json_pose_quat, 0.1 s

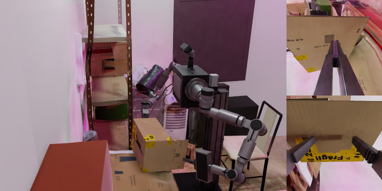R 331 142 183, 7 100 1, -9 0 100, 70. L 144 500 163, 54 -81 -22, -4 23 -97, 0. Camera 527 1773 1033, -10 -93 -34, -99 11 0
{"right": {"position": [0.331, 0.142, 0.183], "rotation": [0.057, -0.008, 0.704, 0.708], "gripper": 0.070}, "left": {"position": [0.144, 0.500, 0.163], "rotation": [0.207, -0.189, 0.758, -0.589], "gripper": 0.000}}

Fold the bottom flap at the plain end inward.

{"right": {"position": [0.331, 0.143, 0.183], "gripper": 0.071}, "left": {"position": [0.144, 0.495, 0.163], "rotation": [0.209, -0.189, 0.757, -0.589]}}
